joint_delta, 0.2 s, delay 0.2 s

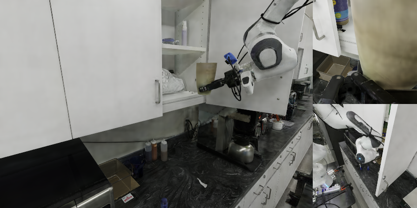R joints -73 1 52 -141 118 137 33, 590 -111 584, 88 32 -36, 35 -94 2, 75. Camera 147 513 685, 77 -59 -23, -61 -79 -2

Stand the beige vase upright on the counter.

R556635473511511536373459
